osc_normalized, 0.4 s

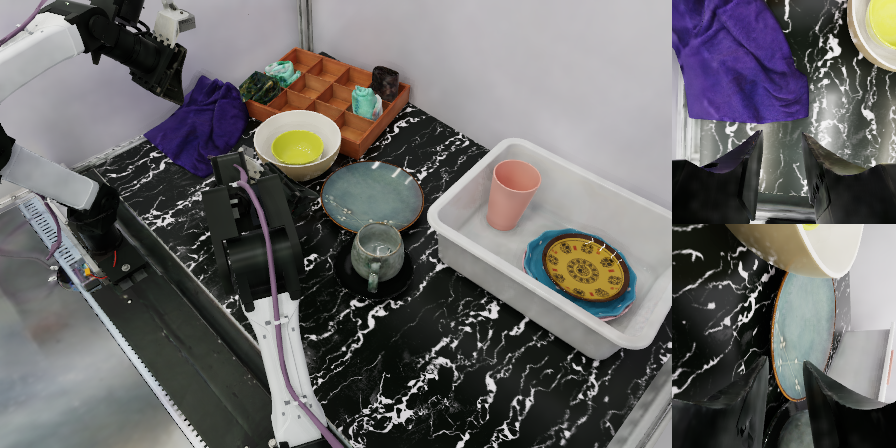R 337 89 67, 87 21 -45, 50 -23 84, 28. L 257 387 201, 66 7 -75, 10 -99 0, 30. Camera -109 -472 823, 45 48 -76, 73 -68 0

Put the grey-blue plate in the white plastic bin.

[0.034, -0.019, -0.097, -0.010, 0.001, 0.007, 0.34, 0.000, 0.000, 0.000, 0.000, 0.000, 0.000, 0.29]
